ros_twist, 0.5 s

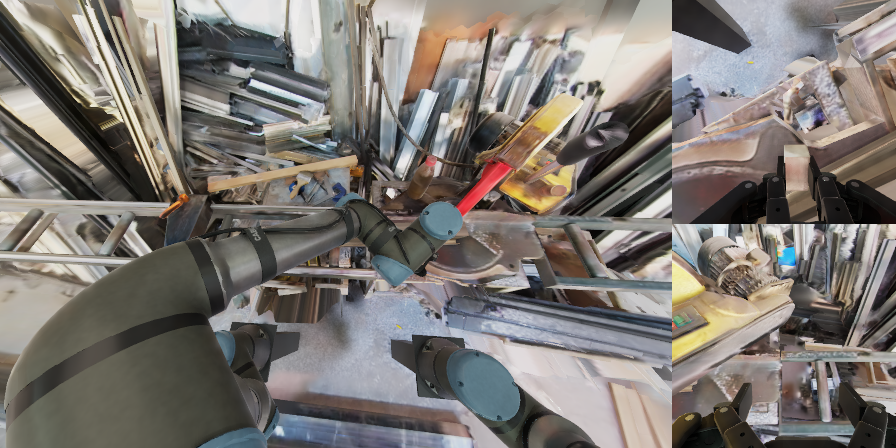R 378 -695 437, 49 -3 -87, 0 -100 4, 88. L 325 -217 120, 12 -7 -99, 47 88 0, 24. Camera 86 -14 777, 46 7 -89, 6 -100 -5

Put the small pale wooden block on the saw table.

right_twist: {linear: {x: 0.000, y: 0.000, z: 0.000}, angular: {x: 0.00, y: 0.00, z: 0.00}}
right_gripper: {position: 0.088}
left_twist: {linear: {x: 0.000, y: -0.001, z: -0.009}, angular: {x: 0.00, y: 0.00, z: 0.00}}
left_gripper: {position: 0.000}
